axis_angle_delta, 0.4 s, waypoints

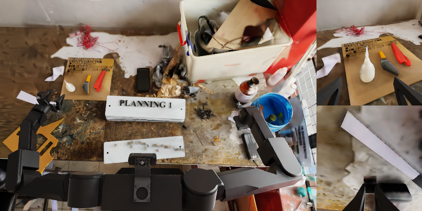R 335 -505 43, -19 -2 -98, 18 -98 -1, 13. L 489 496 123, 90 -35 -25, -36 -93 0, 75. Camera -7 -44 1234, 37 -1 -93, 1 -100 1

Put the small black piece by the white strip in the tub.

right position: 1.2 -4.1 12.9; rotation: 0.08 -0.99 -0.10 21.5; gripper: 0.0
left position: 0.0 0.0 0.0; rotation: -0.98 -0.15 0.08 0.1; gripper: 7.5
